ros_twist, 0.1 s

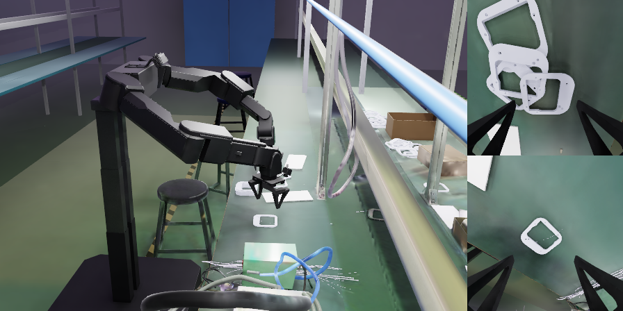R 525 -243 85, 0 0 -100, 71 -70 0, 99. L 507 209 32, 7 -10 -99, -99 7 -7, 99. Camera 560 -1766 809, -10 93 -34, 99 10 0

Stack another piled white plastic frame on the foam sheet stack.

right_twist: {linear: {x: 0.000, y: 0.000, z: 0.000}, angular: {x: 0.00, y: 0.00, z: 0.00}}
right_gripper: {position: 0.100}
left_twist: {linear: {x: -0.002, y: -0.007, z: -0.021}, angular: {x: -0.04, y: -0.07, z: -0.12}}
left_gripper: {position: 0.100}
